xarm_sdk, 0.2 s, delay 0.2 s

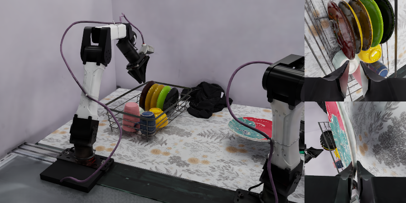R 266 -296 81, 71 51 -48, -39 -28 -88, 6. L 436 275 182, 30 -48 -82, -36 -86 37, 22. Camera -684 -224 579, 86 35 -38, 37 -93 0
right.set_servo_cartesian([266.2, -296.4, 81.4, -118.7, 0.1, -54.5])
right.set_gripper_position(59)
left.set_servo_cartesian([435.8, 275.0, 181.6, 155.9, -25.7, -11.9])
left.set_gripper_position(208)

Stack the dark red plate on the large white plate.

right.set_servo_cartesian([265.8, -298.2, 65.1, -118.6, -0.7, -54.1])
right.set_gripper_position(0)
left.set_servo_cartesian([441.2, 269.6, 169.8, 156.1, -26.4, -11.7])
left.set_gripper_position(203)
